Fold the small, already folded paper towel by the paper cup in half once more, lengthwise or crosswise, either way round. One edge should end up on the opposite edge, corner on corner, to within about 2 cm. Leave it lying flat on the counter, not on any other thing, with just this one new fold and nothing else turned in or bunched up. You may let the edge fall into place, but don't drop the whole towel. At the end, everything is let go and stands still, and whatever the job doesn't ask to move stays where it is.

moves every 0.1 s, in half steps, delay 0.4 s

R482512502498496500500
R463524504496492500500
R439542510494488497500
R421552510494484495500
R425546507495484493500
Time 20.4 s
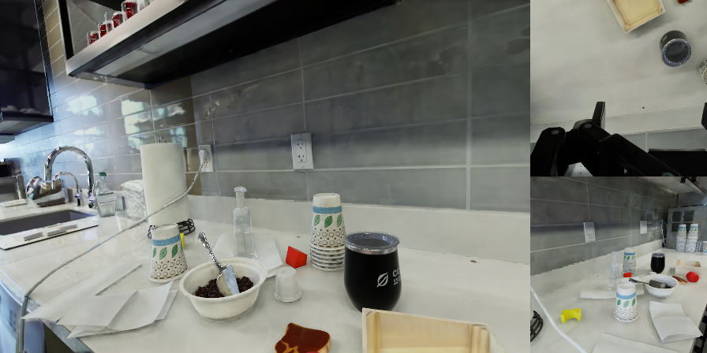C505 R537443322527596503438515577084e413414273

R421550504495484491500
R421552504493482491500
R417560508493482491500
R437546506495486491500
R437548506495484491460
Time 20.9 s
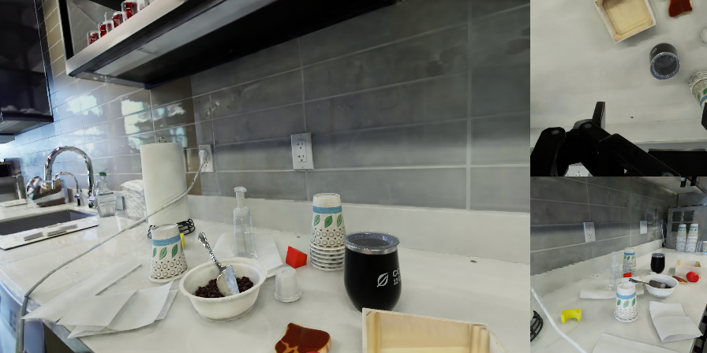C505 R528450324525597501434516573084e408415269

R435550506495484491460
R429558509493482491460
R422564512493480491460
R420566514493480489460
R420566514493480489469
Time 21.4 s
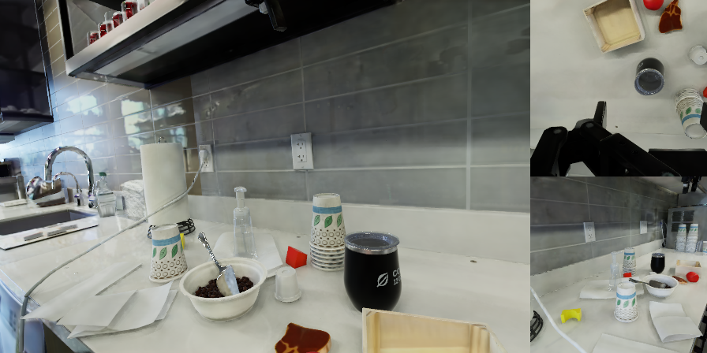C505 R515459326527596500428520566078e398419263

R443546506497486490477
R445546507497486490486
R443550508497486492494
R434558514495484491500
R449546511497488492500
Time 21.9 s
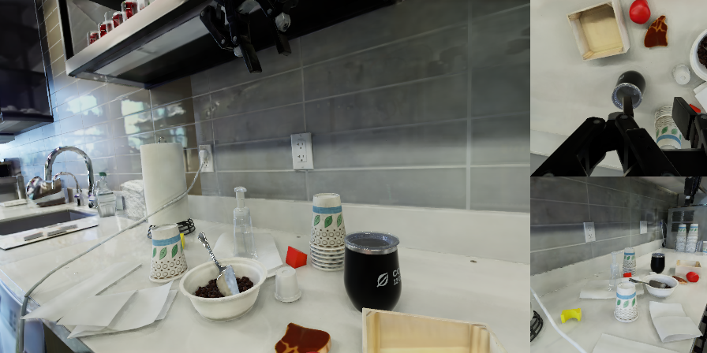C505 R502470330528596498421524557034e391424257

R447548511497488492500
R443550512497488492500
R434558518497486492500
R427566523497484492500
R425568525499484492500
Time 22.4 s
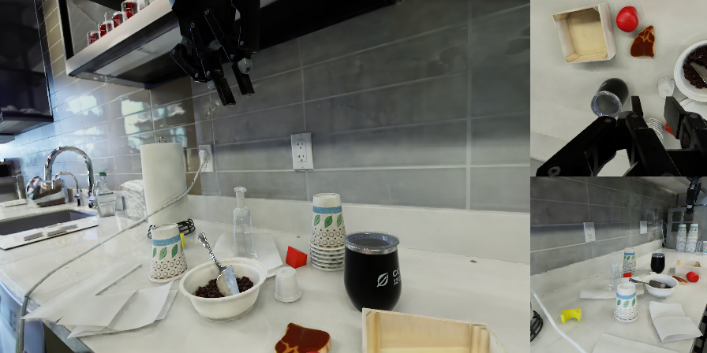C505 R492479333530595497417527549024e386428251

R423570525499484492500
R444550519503490494500
R444550519503490494500
R442552520502490496500
R431562525500486496500
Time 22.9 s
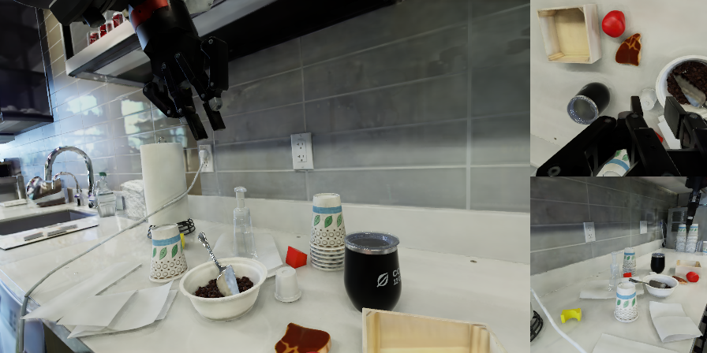C505 R481490336533594495414532539024e383433246

R446548521502490496500
R446550521500490496500
R444554523500490496500
R433564528500488496500
R429570529498486496500
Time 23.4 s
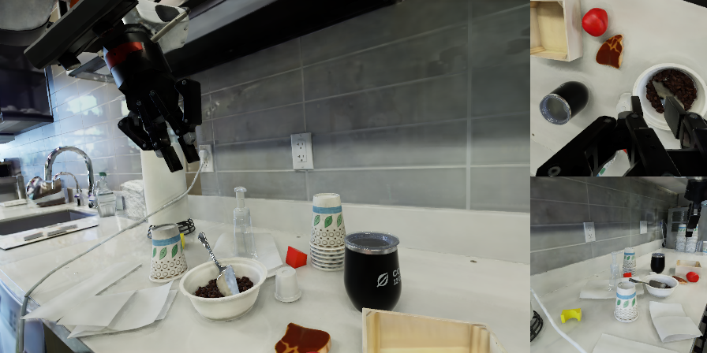C505 R471500340535593495411535530024e383436241

R429572531498484496500
R429574531498484496500
R430576533498486498500
R430578535496486498500
R432578536496486500500
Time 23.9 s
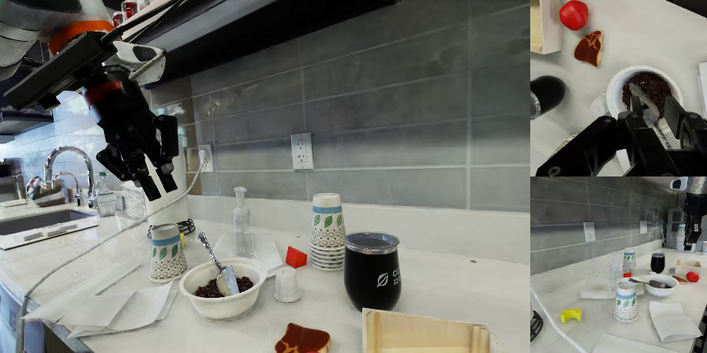C505 R460510344538593495410538521024e385437238

R449558527498490500500
R449558527496490502500
R447562531496490500500
R443568533496488500500
R449558527498492500500
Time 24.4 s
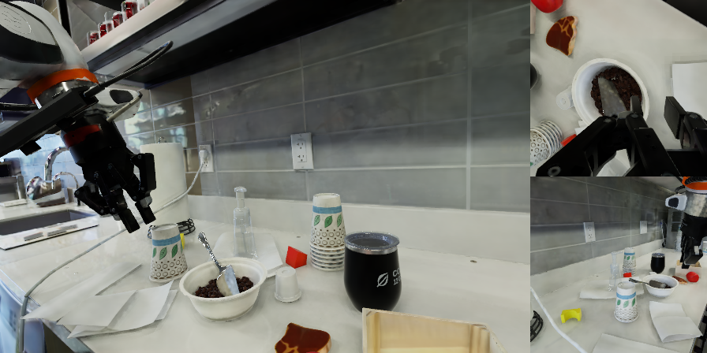C505 R449523349541591496409541510024e390434239

R455554524498494502500
R462546522498494502500
R464542523498494502500
R468536521
R472528521500498502500
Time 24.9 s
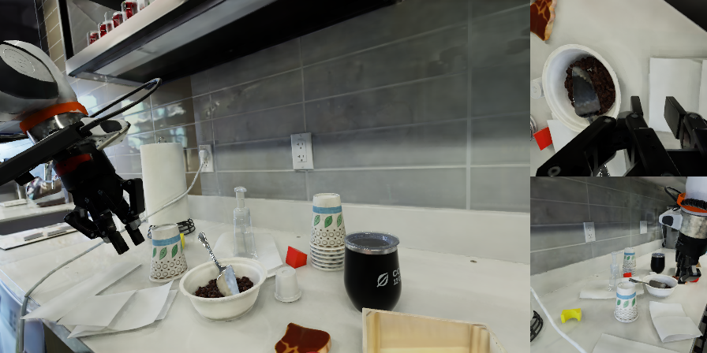C505 R441532354543590496410543501024e393428246

R478522520500498500500
R482516518
R486514519500498500500
R488512519
R490512519500498498500
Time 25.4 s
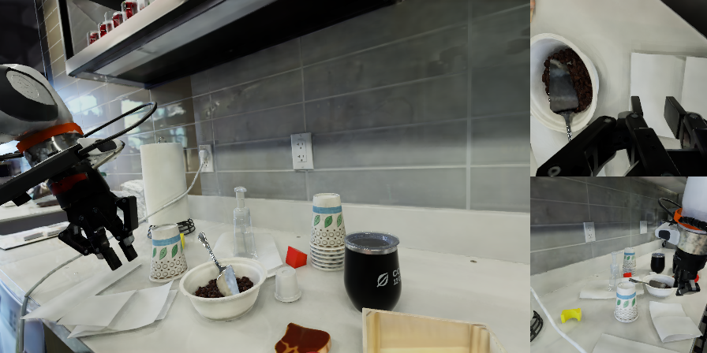C505 R436539356542591496409542497024e395423253

R494508516
R499504514
R503500512
R505496513
R505496511
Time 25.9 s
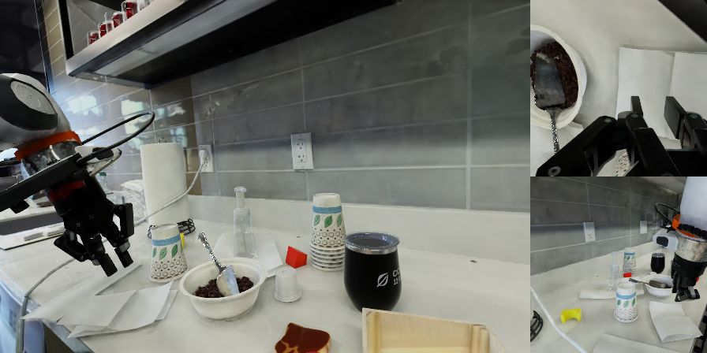C505 R433542357541591496409541494024e396421257

R505496511
R503496508
R503498506
hold
hold
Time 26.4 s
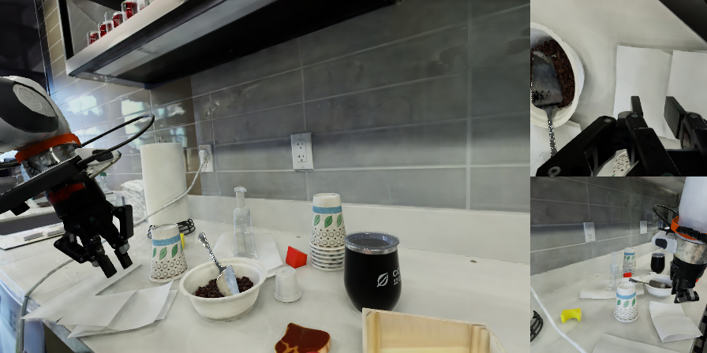C505 R433543358542591496409541494024e396421259

hold
hold
hold
hold
R518520498499502508500
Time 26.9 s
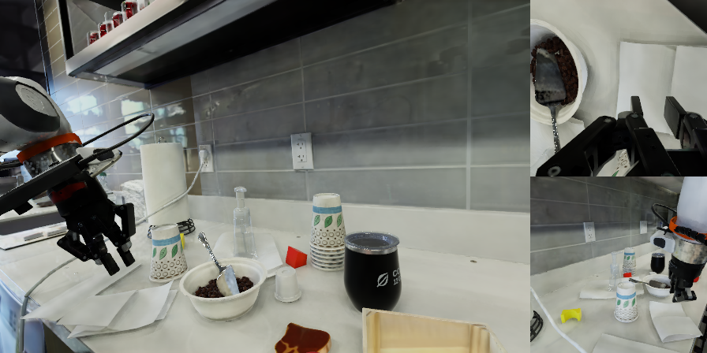C505 R433543359542590497410542494024e396420260

R538542498496502518500
R557562496495502526500
R565574490493500531500
R547560489491498525500
R539556490492498523500
R533550493494496522500
R535544495496496520500
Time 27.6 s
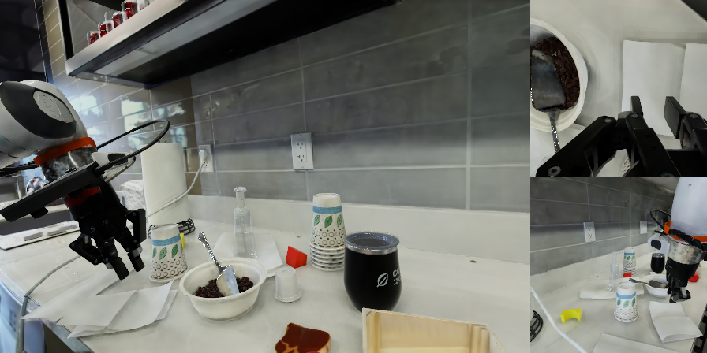C505 R438547360537593497407537497024e398419265

R528534497496496516500
R520532498497494512500
R512528499497494506500
R510526501498494504500
R506520499498496504500
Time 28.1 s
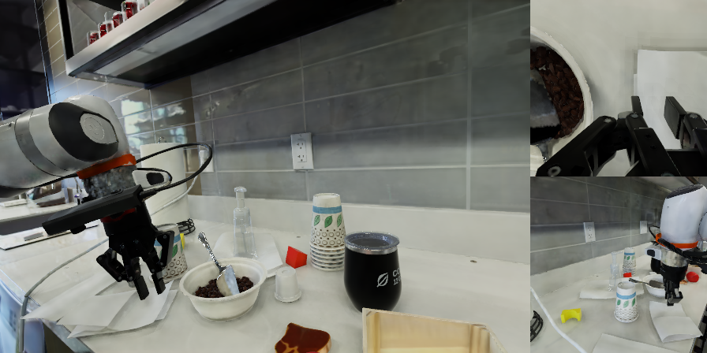C505 R446556359525597493403525498024e405415279

R506518499
R504518498
R504512498
R502512498
R502510496
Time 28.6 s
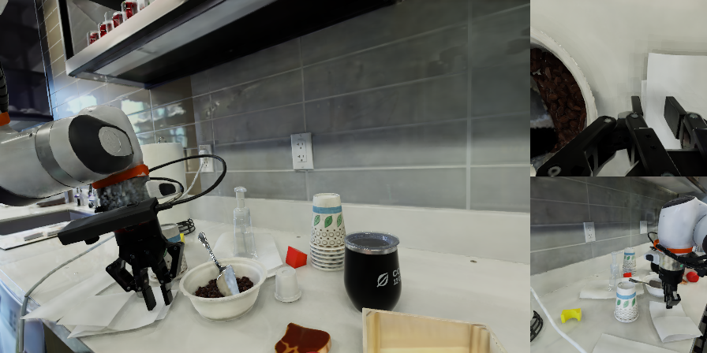C505 R448561358521597493402521496024e410414285

R502508496500500500493
R503508492500500500493
R505508490500500500478
R507508489500500500483
R505508486500500500486
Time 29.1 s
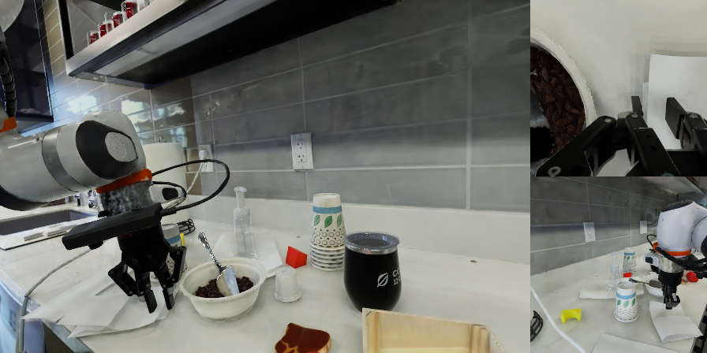C505 R449563359521597493402521495024e412413288

R503508488498500500492
R501506488498500500492
R501506488498502500492
R501506488
R501506488
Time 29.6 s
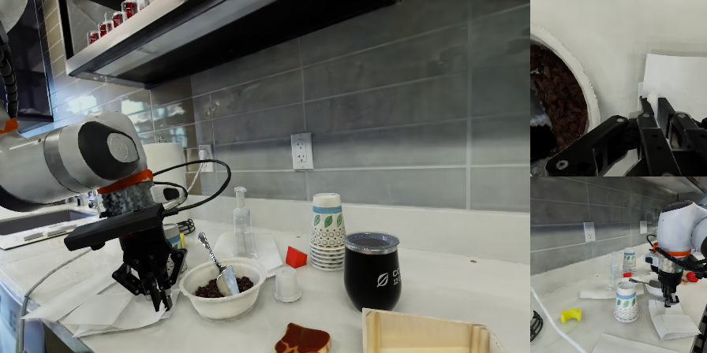C505 R450563359521597493402521495008e412413289

R501506488
R501506488
R501506488
R501506488
R501488492498500500492
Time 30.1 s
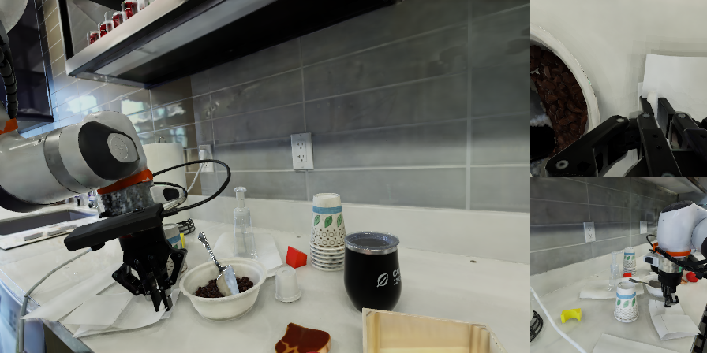C505 R450563359521597493402521495008e412413288

R500470496498500498492
R506446497499500492492
R511420495499500486492
R504400498502498478492
R496390498503498474492
R472396495503498472492
R452404493505500472492
R430424493505500472492
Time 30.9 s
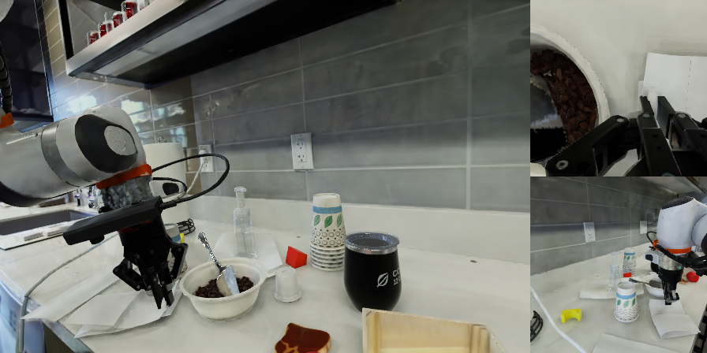C505 R451559358525596492403525496008e409414284

R416438492505500472492
R407460489505502472492
R401476488505502472492
R400494490503502474492
R402506492502502476492
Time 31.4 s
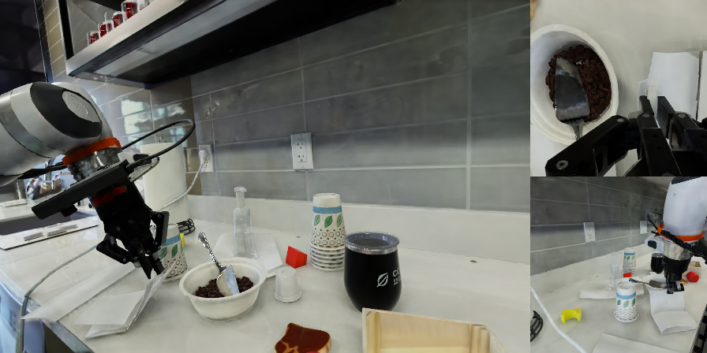C505 R447545358541591493409541494008e397418268

R426504495502502484492
R434514496499504488492
R444518497497504492492e506488541
R448520499497504492492
R462514502497504494492
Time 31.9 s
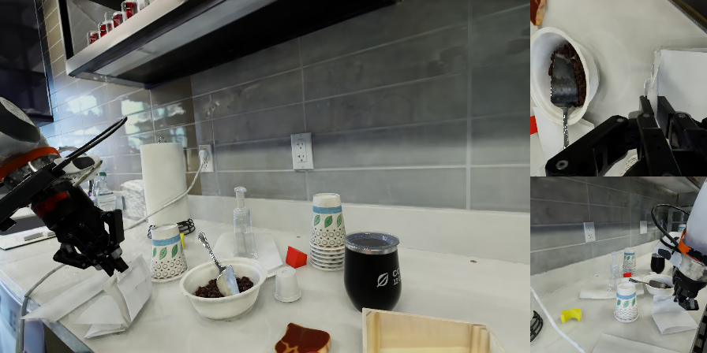C505 R432544357558581496418558495008e392421262

R468512503496504496492
R474510503496504498492
R476508502
R478508502496502498492
R480504502
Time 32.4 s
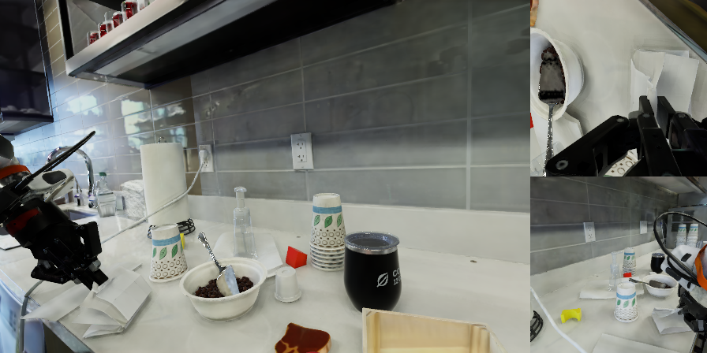C505 R424549357563578497422563496008e391421267

R480506504
R482506504
R482506504
R483502504
R487498505
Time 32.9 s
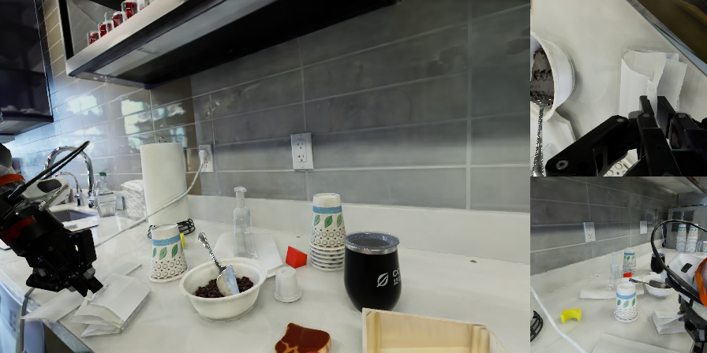C505 R421552357564577496423564496008e391419272

R489494505
R491492505
R491492505
R491492505
R494492503
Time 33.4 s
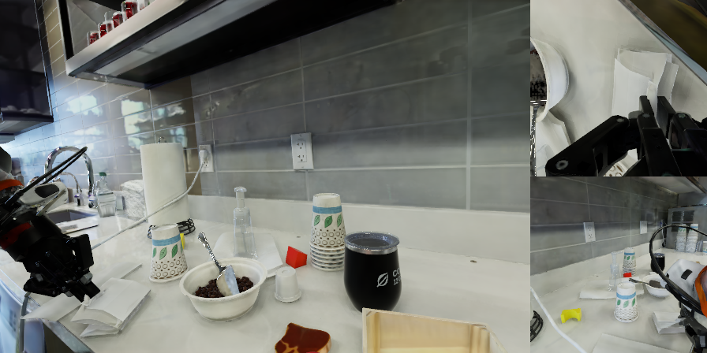C505 R420554357564577495423564496008e391419276

R496494500
R498496498
hold
hold
hold
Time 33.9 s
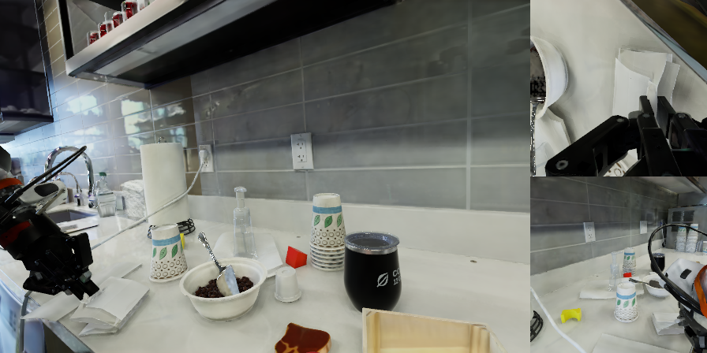C505 R419553358564577496423564496008e392419276

hold
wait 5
R498500500500500500514
R496498500500500500513
R496496500500500500519
R494494499500500500511
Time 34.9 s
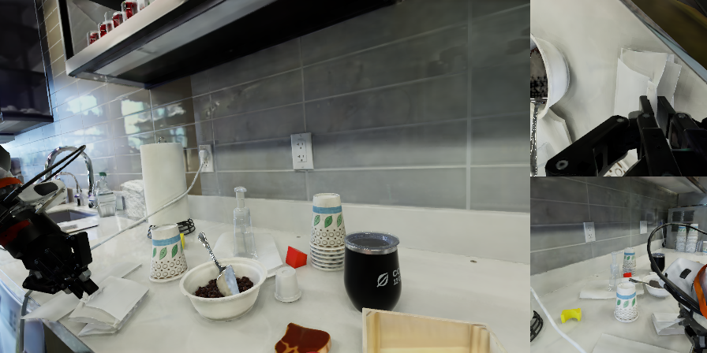C505 R419553357564577495423564496008e392419276

R486486501500500500508
R480478500
R466458501502500500506
R455440504
R462422500501500510507
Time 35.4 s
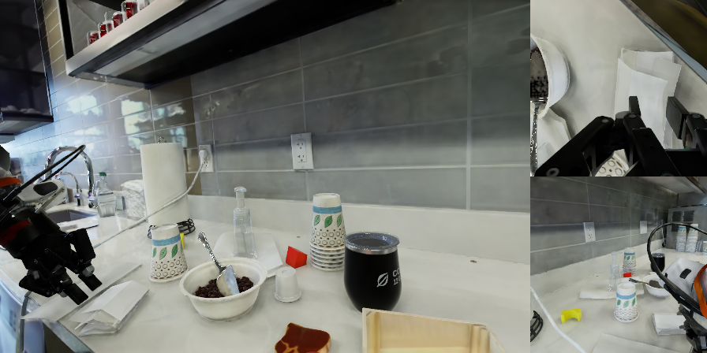C505 R418552357564576495424564496028e392419276

R470408497500498520500
R486404497499496528507
R496404500499494532500
R502430500502492524500
R504458498500492516500
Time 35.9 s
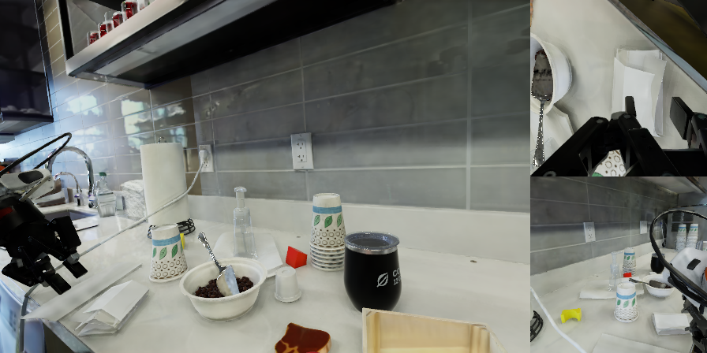C505 R412545357563577493422563498036e393419270

R502480496501494508500
R503494492499494506500
R505500492497494506500
R505500492498494504500
R507498495
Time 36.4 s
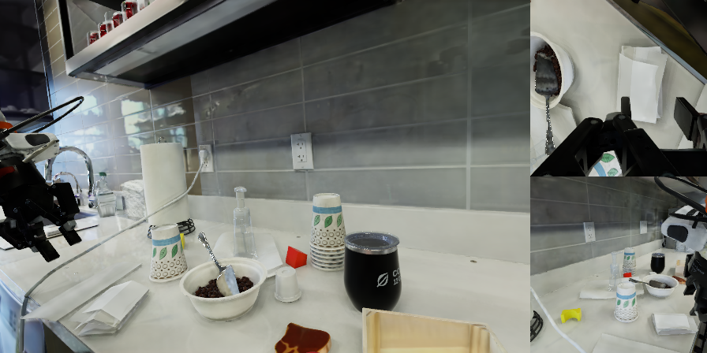C505 R410532358552585494415552498042e396422256

R504498498
hold
hold
hold
hold
